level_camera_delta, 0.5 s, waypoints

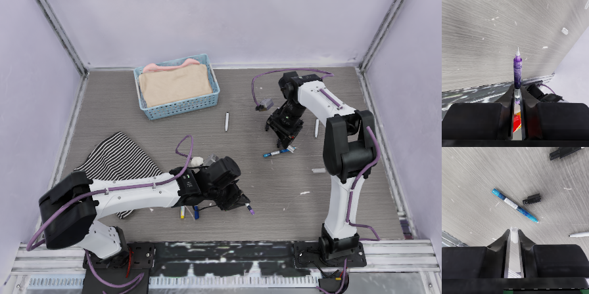R 198 880 508, -22 97 -6, 61 19 77, 14. L 50 842 298, 51 81 29, 69 -59 41, 8. Camera 949, -2 87 49, 100 2 0

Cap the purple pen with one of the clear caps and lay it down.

R400480480477512525486 L504492504504498496492
